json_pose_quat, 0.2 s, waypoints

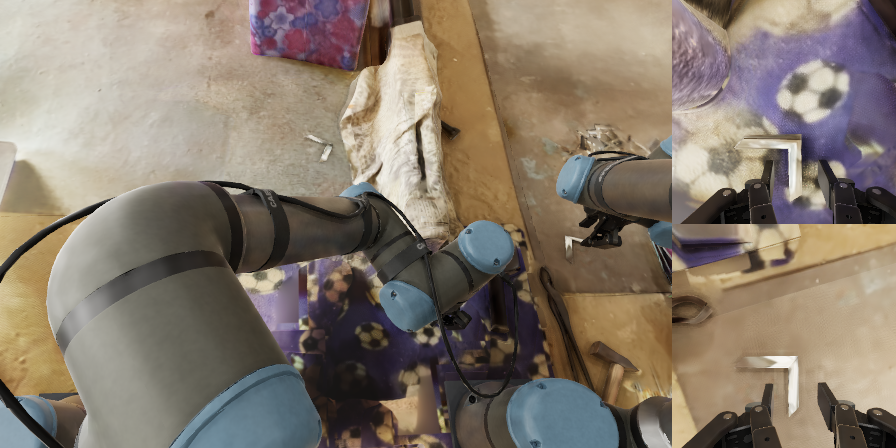R 384 -642 37, -2 -1 -100, 97 -23 -1, 44. L 215 -255 26, -4 1 -100, -70 -71 2, 44. Camera -5 -1 872, 44 -9 -89, -4 -100 8
{"right": {"position": [0.384, -0.642, 0.037], "rotation": [0.002, -0.784, -0.621, 0.009], "gripper": 0.044}, "left": {"position": [0.215, -0.255, 0.026], "rotation": [0.004, 0.925, -0.379, -0.019], "gripper": 0.044}}

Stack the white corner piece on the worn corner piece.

{"right": {"position": [0.383, -0.642, 0.022], "rotation": [0.002, -0.781, -0.625, 0.009], "gripper": 0.023}, "left": {"position": [0.220, -0.244, 0.047], "rotation": [0.004, 0.920, -0.393, -0.018]}}
